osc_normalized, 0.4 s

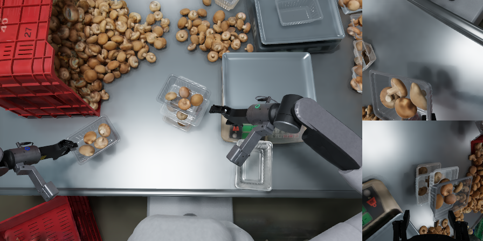R 393 -99 233, 24 52 -82, 35 74 57, 68. L 313 413 122, 32 -47 -82, -47 67 -57, 7. Camera 154 3 1037, 27 3 -96, 1 -100 -3

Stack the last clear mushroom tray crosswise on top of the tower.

[-0.078, -0.140, 0.086, 0.004, -0.001, 0.003, -0.99, 0.086, -0.301, 0.158, 0.000, 0.007, 0.009, 0.85]
